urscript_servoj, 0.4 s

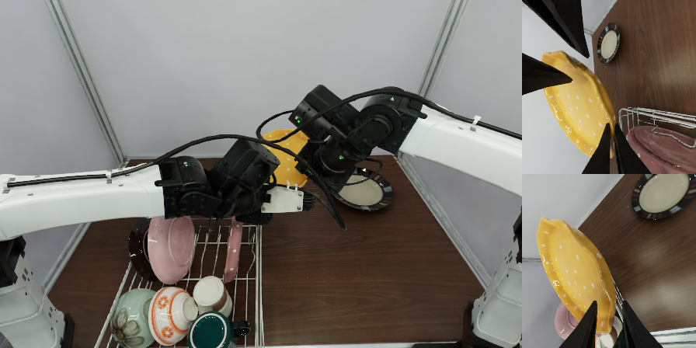R joints 58 98 107 -69 23 87, 273 -97 291, 58 17 -80, -43 -76 -48, 31. L joints -68 98 87 -31 -28 52, 250 -11 257, 68 -44 -59, -62 8 -78, 5. Camera -170 11 657, 77 0 -63, -1 -100 -1
servoj([1.0050, 1.7041, 1.8633, -1.2047, 0.4069, 1.5195]) # right
rq_move(171) # right
servoj([-1.1931, 1.7109, 1.5247, -0.5486, -0.4910, 0.9040]) # left
rq_move(242) # left

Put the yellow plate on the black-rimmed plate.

servoj([0.9913, 1.6973, 1.8515, -1.1950, 0.3801, 1.4899]) # right
rq_move(167) # right
servoj([-1.1918, 1.7126, 1.5316, -0.5516, -0.4893, 0.9014]) # left
rq_move(255) # left
